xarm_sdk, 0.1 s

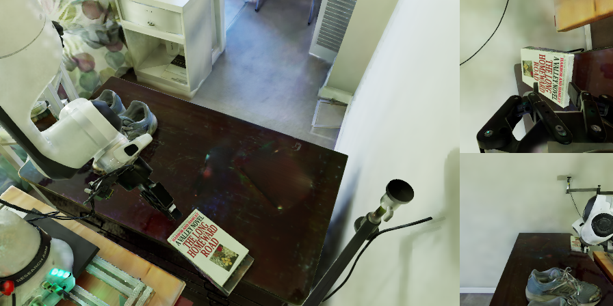R 244 -213 87, -14 -82 -56, 11 55 -83, 52. Camera 26 -483 806, 51 27 -82, 47 -88 0
arm.set_servo_cartesian([244.0, -213.1, 87.3, -123.9, 0.7, 169.8])
arm.set_gripper_position(497)

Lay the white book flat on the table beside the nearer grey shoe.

arm.set_servo_cartesian([246.1, -212.0, 85.4, -124.2, 0.1, 169.5])
arm.set_gripper_position(499)
